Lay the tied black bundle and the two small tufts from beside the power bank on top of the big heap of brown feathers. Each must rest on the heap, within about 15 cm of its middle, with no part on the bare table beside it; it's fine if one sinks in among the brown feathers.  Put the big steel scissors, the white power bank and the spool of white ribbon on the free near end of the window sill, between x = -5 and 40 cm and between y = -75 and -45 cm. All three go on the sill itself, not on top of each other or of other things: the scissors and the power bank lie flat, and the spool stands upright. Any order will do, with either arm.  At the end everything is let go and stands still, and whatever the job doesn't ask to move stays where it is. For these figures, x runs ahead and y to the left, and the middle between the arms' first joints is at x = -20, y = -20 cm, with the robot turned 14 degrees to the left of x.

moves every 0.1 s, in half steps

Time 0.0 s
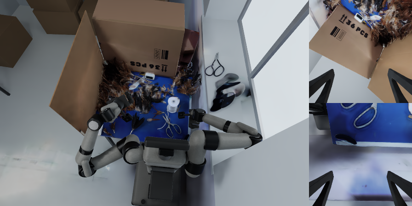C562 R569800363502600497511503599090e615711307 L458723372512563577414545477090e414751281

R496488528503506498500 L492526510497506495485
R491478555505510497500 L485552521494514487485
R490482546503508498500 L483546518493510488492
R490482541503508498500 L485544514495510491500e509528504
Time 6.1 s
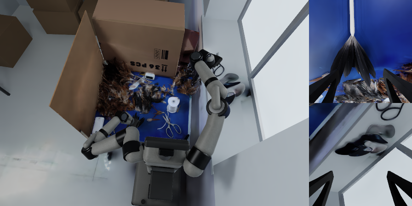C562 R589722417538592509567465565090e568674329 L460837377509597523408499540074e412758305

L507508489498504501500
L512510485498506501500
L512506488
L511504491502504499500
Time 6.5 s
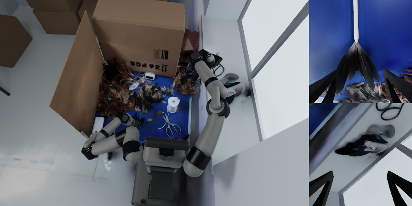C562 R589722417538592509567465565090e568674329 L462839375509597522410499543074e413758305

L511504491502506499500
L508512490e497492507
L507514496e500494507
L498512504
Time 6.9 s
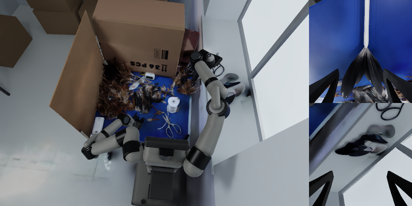C562 R589722417538592509567465565090e568674329 L464841372511597521411500545074e413758305

L494512509
L499512503
L503514501
L499514503
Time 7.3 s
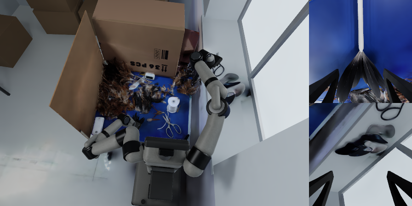C562 R589722417538592509567465565090e568674329 L463844373510597522411499545074e413759305

L501512502
L499512503e501496509
L499514503e500494512
L498512504
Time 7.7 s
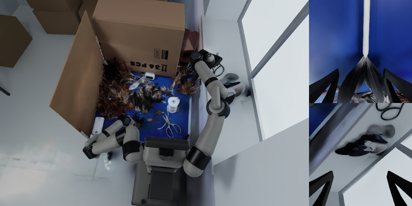C562 R589722417538592509567465565090e568674329 L464846373511597521411500545074e414759306

L494510506
L497510502
L501510502
L501510502e499492510
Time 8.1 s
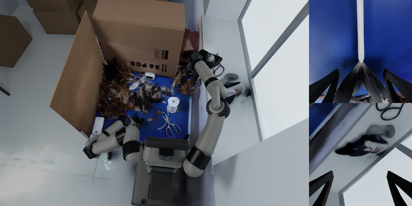C562 R589722417538592509567465565090e568674329 L463848373510597522411499545074e414760306

L501508502e498490513
L496506505
L491508505
L497510502
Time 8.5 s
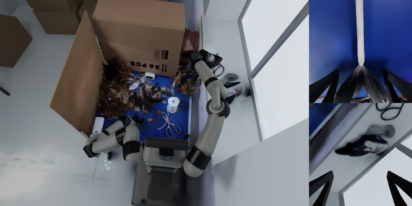C562 R589722417538592509567465565090e568674329 L463849373510597522411499546074e414759308

L497512499
L500500500
L500500500500500500500
L498500501
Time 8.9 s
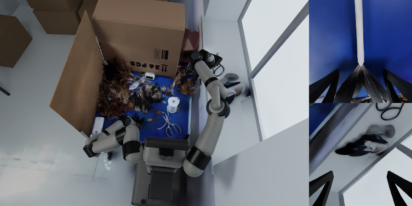C562 R589722417538592509567465565090e568674329 L463849373511597522411500546074e414759308

hold
L499496498
L499492498501496502500
L500494500501496502494
L500496500500498500494
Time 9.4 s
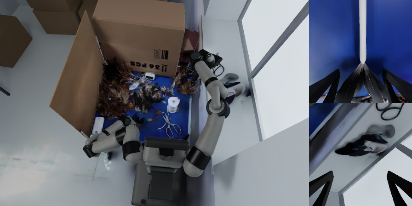C562 R589722417538592509567465565090e568674329 L464849373510597522411500545069e414759308

L498498501500500500489
L498498501500500500489
L498498501501500502489
L498498501501500502489
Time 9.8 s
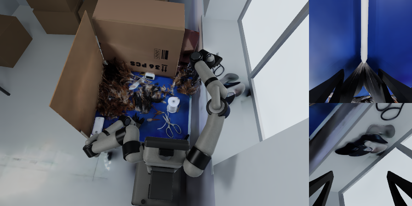C562 R589722417538592509567465565090e568674329 L464849373510597522411500545057e414759308

L498498501500500500489
L498500501500500500494
L500500500500500500494
L500492500500500500494
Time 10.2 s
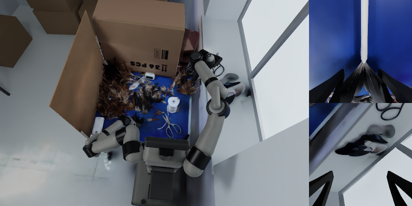C562 R589722417538592509567465565090e568674329 L464848373510597522411499545056e413758308

L500484500500500500505
L500464500
L499450498e479446515
L499426510501496502500e475428525
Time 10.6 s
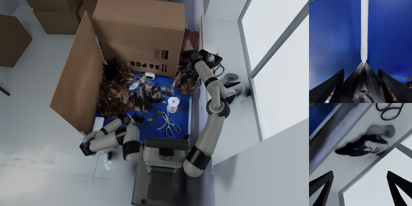C562 R589722417538592509567465565090e568674329 L464840372511597521410501544056e411752310

L497404525501492502500
L502424553504484502500
L502458572504476502500
L511480564500476500500
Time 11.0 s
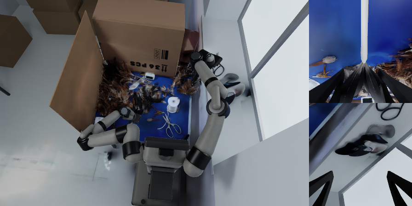C562 R589722417538592509567465565090e568674329 L464827383506597524405498532056e410746315

L516486561499476498500
L515486571501474497500
L512486565502476499500
L515486563500476500500
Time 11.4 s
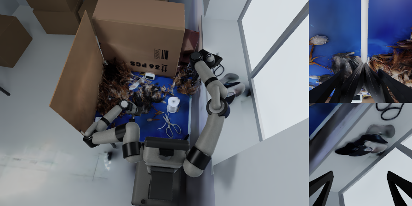C562 R589722417538592509567465565090e568674329 L466825395502597524401498514056e415752321

L517488569499474498500
L516486568502476499500e535530535
L510486566503472498500e535526530
L504492568501466497500
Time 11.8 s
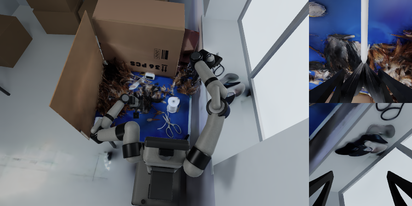C562 R589722417538592509567465565090e568674329 L467823408497597524400499494056e422757328

L497494549500478500500
L493490542502478499500
L478498541499468498500
L456506536499462498500
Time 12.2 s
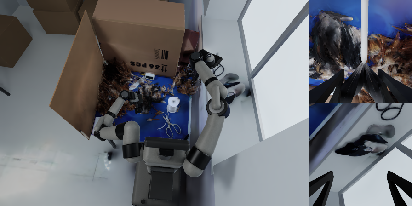C562 R589722417538592509567465565090e568674329 L464822417493597523403499474056e425758331

L444502532502462499500
L434506515500464500500
L428518497496466500500
L440520490497476502500e492512479
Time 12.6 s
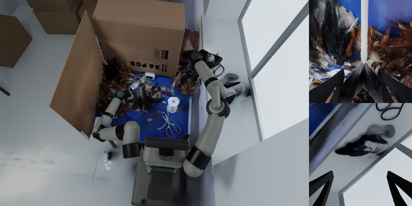C562 R589722417538592509567465565090e568674329 L452822420489597522412500452056e424759330

L438516491498476501500e492514479
L434518489498474501500
L439516488498476501500
L440514490498476501500
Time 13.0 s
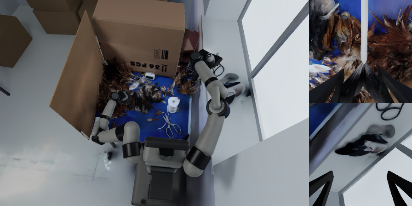C562 R589722417538592509567465565090e568674329 L440825419485597520421500438056e422760326

L444514492497478499500
L447514490498480501500
L460510492500484500500
L474510492499490498500
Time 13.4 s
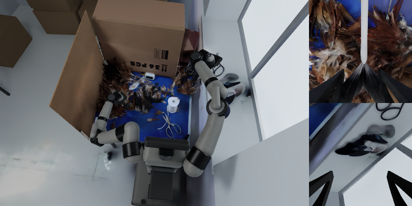C562 R589722417538592509567465565090e568674329 L431826418482597517429500429056e421760324

L479508496499492498500
L477506497500490500500
L480504498500490500500
L482506497500492500500
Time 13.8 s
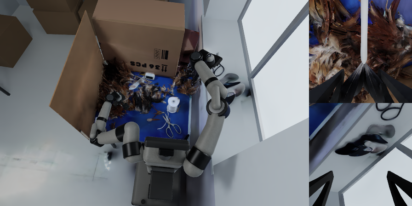C562 R589722417538592509567465565090e568674329 L427827417482597517433500426056e420760323

L482506497500494500500
L479506496498492501500
L482506497499492498500
L490504499
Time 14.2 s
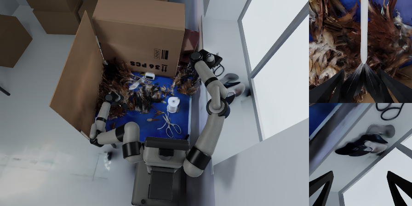C562 R589722417538592509567465565090e568674329 L425827417481597516436500423056e420760323

L493504500
L497504499
hold
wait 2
L499520498
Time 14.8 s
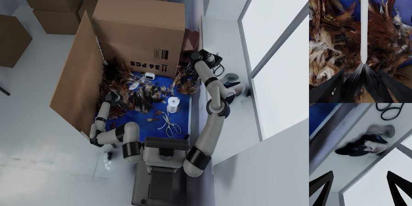C562 R589722417538592509567465565090e568674329 L424828417481597515437500423055e420760323

L499538498
L501538497499500503505
L508528498
L505512501500502500522
